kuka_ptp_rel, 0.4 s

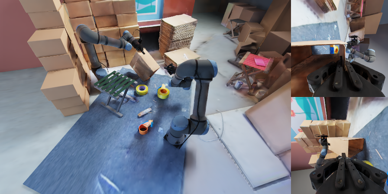R joints -52 -123 -112 39 141 77, 460 -20 263, 0 99 -17, 0 -17 -99, 0. L joints 76 -92 118 -139 -148 -28, 444 267 329, 0 -88 -48, 0 -48 88, 3. Camera -573 -646 1034, 53 46 -71, 66 -75 0

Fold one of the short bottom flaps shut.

R: GRIP(0.0)
L: PTP_REL {A1 -0.09, A2 -0.96, A3 -1.85, A4 2.71, A5 0.05, A6 -0.18}
L: GRIP(0.0)
